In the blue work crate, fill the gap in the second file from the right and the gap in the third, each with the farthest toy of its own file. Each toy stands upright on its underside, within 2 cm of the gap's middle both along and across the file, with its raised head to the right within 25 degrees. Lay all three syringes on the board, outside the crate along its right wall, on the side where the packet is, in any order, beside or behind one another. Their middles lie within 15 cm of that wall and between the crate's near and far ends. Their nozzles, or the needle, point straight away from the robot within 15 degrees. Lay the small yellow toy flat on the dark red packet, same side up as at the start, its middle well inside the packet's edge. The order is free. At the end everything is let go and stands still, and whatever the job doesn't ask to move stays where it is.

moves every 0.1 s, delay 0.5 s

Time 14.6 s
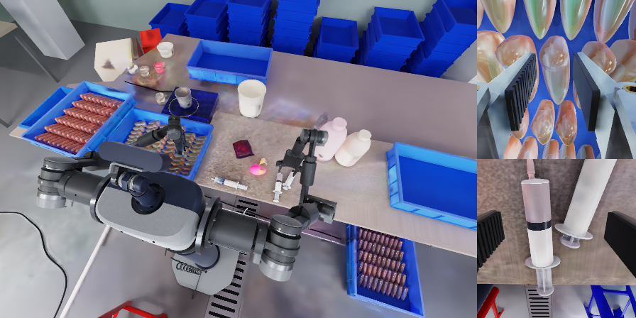C559 R569761383497600498596502473074e578729325 L416769423488599510485508401030e360726399

L502490501
L501490501
L501490503
L501490503
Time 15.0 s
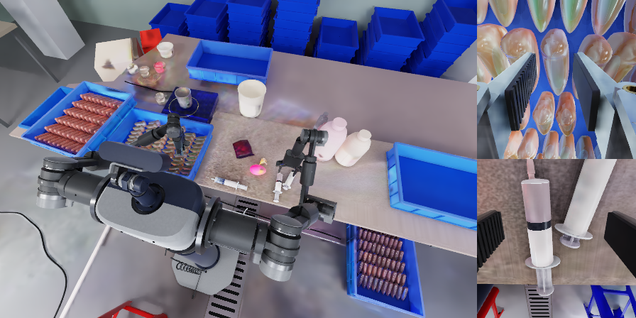C559 R569761383497600498596502473074e578729325 L416765423488599510485508401030e362725399

L501493502
L501498501
hold
hold
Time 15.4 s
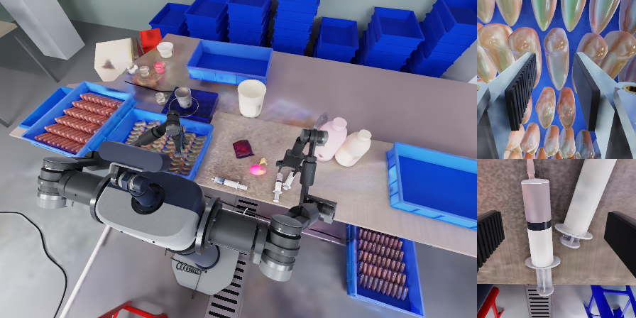C559 R569761383497600498596502473074e578729325 L416761424488599509485507401030e364724399

L500500505e499498502
L499502521499502501500e497492507
L495503540499503501500e494484514
L490502557499503502500e491477519
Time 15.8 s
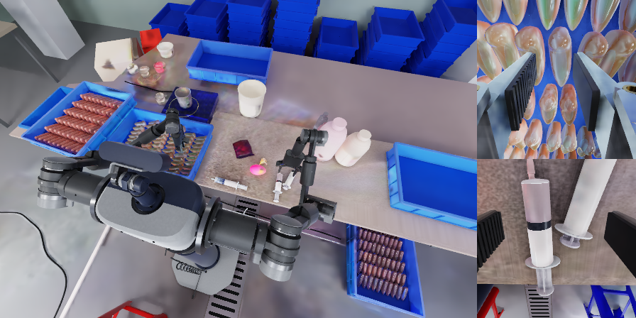C559 R569761383497600498596502473074e578729325 L417760424488599509485508401030e364723400

L483501568499503502500e490471522
L477498573500503501500e488469521
L472496571501503500500e488469519
L471494562501502499500e489471516
L473494548e491476512
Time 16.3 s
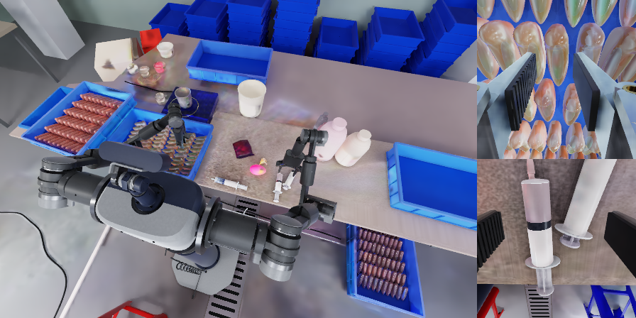C559 R569761383497600498596502473074e578729325 L416761439488599508479506402030e362717404

L482495529500500500500e496484508
L492497511e499494503
L498499502
hold
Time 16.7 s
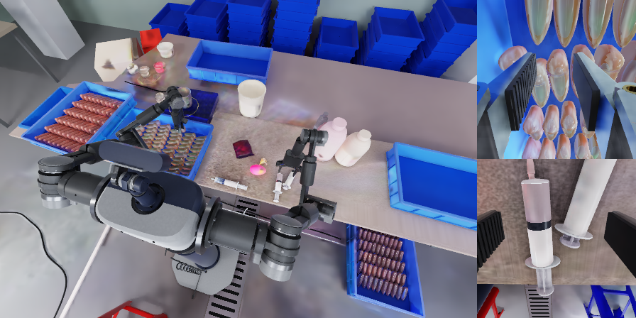C559 R569761383497600498596502473074e578729325 L406761468488599509472506404030e358706412

hold
hold
L497503502500500500482
L494507503500501500482
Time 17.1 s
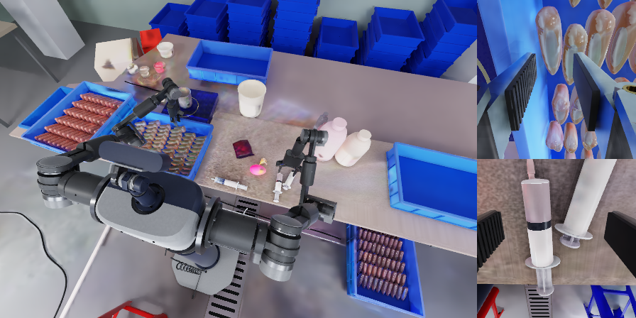C559 R569761383497600498596502473074e578729325 L402760475489599509472506404030e357701414

L493508503500501500489
L492508504
L493508504
L493509503
L495510502
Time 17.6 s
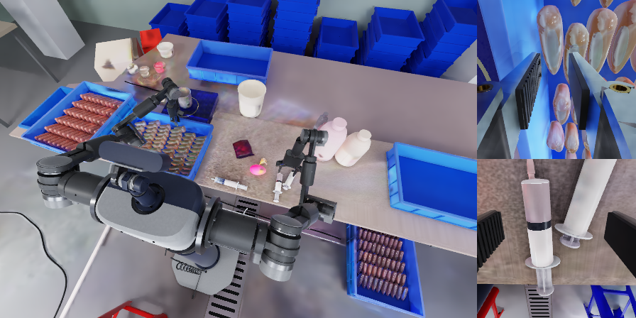C559 R569761383497600498596502473074e578729325 L401760476489599510471506404009e356702414

L497511501
L499511500
L501511499
L505506498
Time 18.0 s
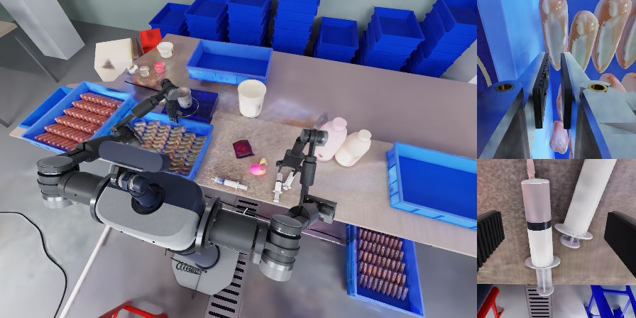C559 R569761383497600498596502473074e578729325 L399763478489599510471506405010e354703414

L509502497
L511500497
L511500497
L512500497
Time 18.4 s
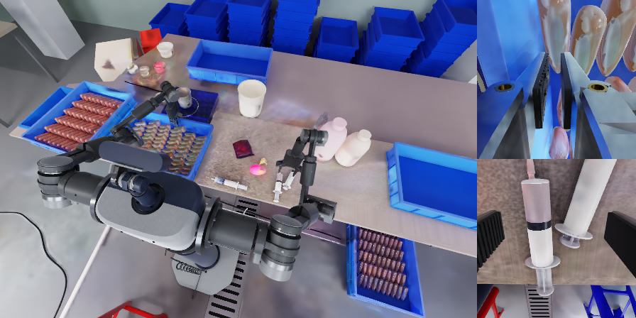C559 R569761383497600498596502473074e578729325 L398768479489599510472506404010e354704413

L512499496
L511499496
L510499495
L509499494
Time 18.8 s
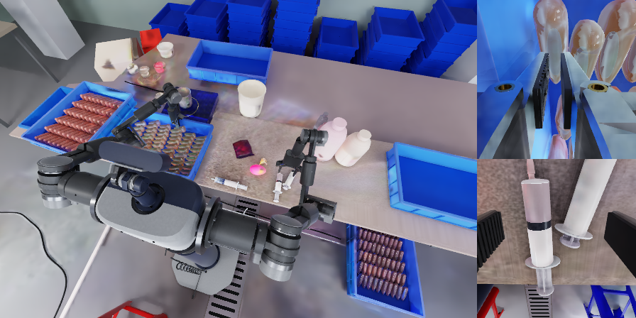C559 R569761383497600498596502473074e578729325 L401769477489599509471506404010e356704413

L508500494
L506500496
L505500496
L505500496
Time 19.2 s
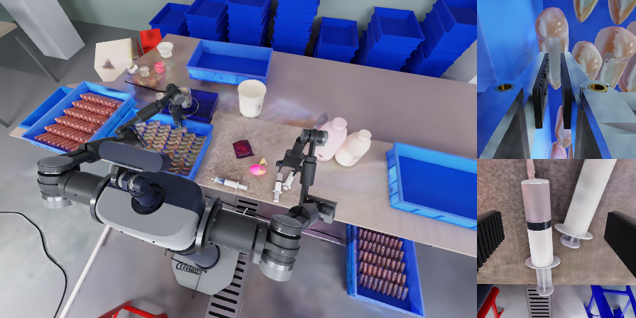C559 R569761383497600498596502473074e578729325 L405769476489599510472506404010e359704413

L506500496
L504500497
L503497499
L502495499
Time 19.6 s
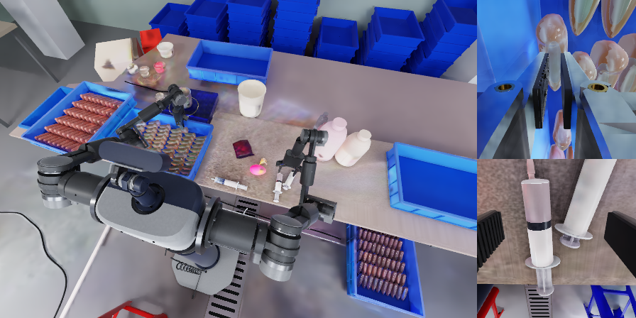C559 R569761383497600498596502473074e578729325 L408768474489599510471506404010e361705412

L505493499500501500508
L507493499500501500507
L508493499500500500517
L508494499500500500514
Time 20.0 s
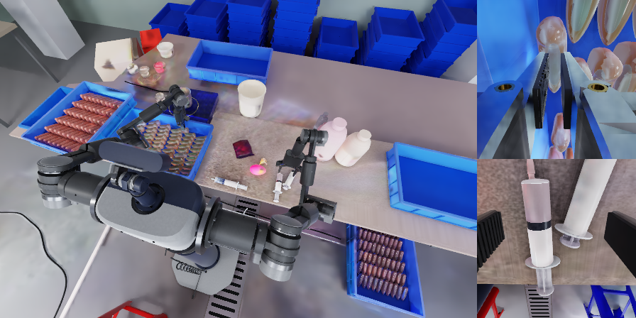C559 R569761383497600498596502473074e578729325 L410768473489599510471506404010e362705412

L505496500500500500509
L502498500
hold
hold
